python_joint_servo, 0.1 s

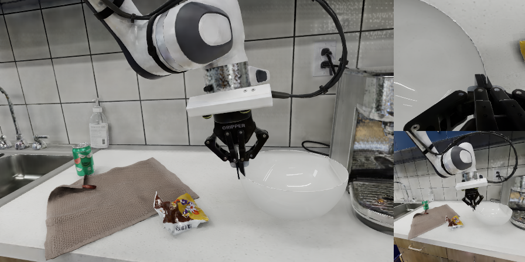R joints -5 11 -29 -128 -2 141 -33, 458 -322 113, -1 -13 -99, 1 99 -13, 3. Camera -10 -343 333, 94 22 -26, 21 -98 -6
arm.servo_j([-0.083, 0.186, -0.500, -2.232, -0.040, 2.464, -0.574])
arm.gripper.move(0.003)

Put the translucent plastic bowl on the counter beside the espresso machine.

arm.servo_j([-0.095, 0.249, -0.482, -2.209, 0.025, 2.502, -0.611])
arm.gripper.move(0.000)
